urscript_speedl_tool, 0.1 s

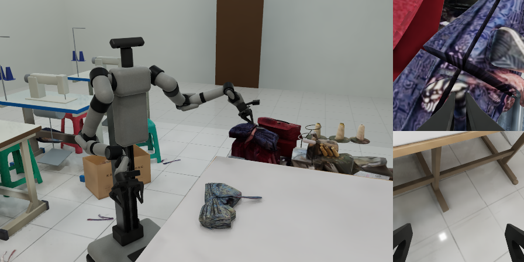R -265 772 1254, 42 64 -64, -73 -18 -66, 89. L 333 675 2008, 56 82 -16, -27 -1 -96, 10. Base. Camera 922, 0 34 94, 100 0 0

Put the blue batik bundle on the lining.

speedl(in_tool([0.000, 0.000, 0.000, 0.00, 0.00, 0.00]), a=5) # right
rq_move(3) # right
speedl(in_tool([0.076, 0.105, -0.080, -0.13, 0.22, 0.16]), a=5) # left
rq_move(255) # left
set_base([0.000, 0.000, 0.00])
